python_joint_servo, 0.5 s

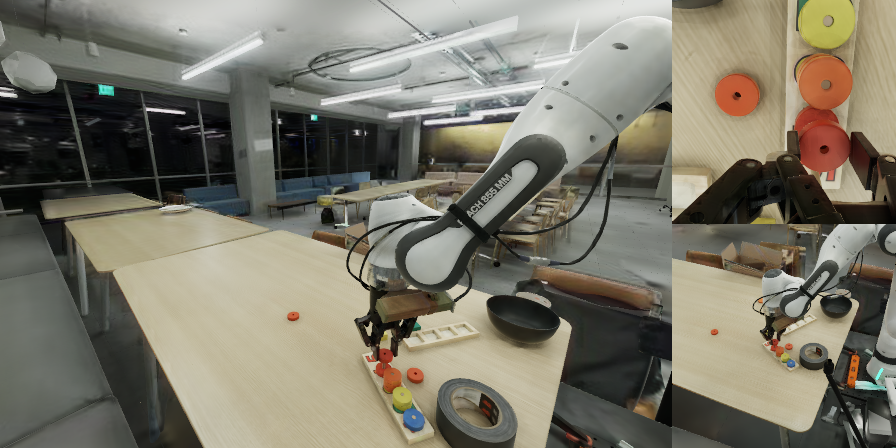R joints 4 4 11 -137 -3 142 46, 481 130 67, -1 0 -100, 48 88 0, 36. Camera 201 562 488, 68 -69 -25, -71 -70 -1
arm.servo_j([0.070, 0.078, 0.190, -2.397, -0.048, 2.486, 0.796])
arm.gripper.move(0.036)

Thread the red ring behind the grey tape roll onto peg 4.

arm.servo_j([0.070, 0.125, 0.185, -2.403, -0.067, 2.543, 0.808])
arm.gripper.move(0.000)
